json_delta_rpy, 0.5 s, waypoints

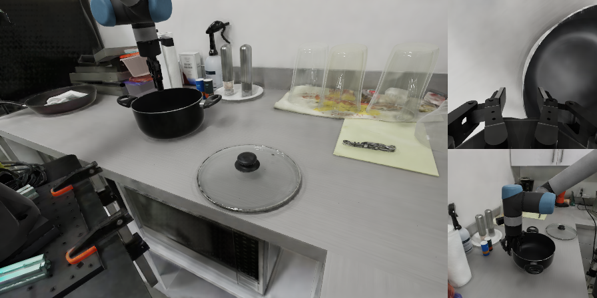R 609 166 125, 0 0 -100, -58 -82 0, 43. Camera 0 -468 350, 72 44 -54, 47 -88 -9

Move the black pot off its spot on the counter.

{"arm": {"position": {"x": -1.9, "y": 0.4, "z": -40.8}, "rotation": {"roll": 0.4, "pitch": 0.3, "yaw": 0.3}, "grip": 0.49}}
